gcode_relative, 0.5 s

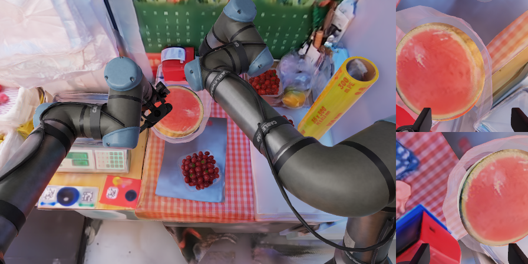R 673 -7 207, 4 36 -93, -81 56 19, 87. L 534 132 206, 26 -6 -96, -62 75 -22, 87. Camera 76 -8 979, 44 -1 -90, 0 -100 1

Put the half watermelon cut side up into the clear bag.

M2
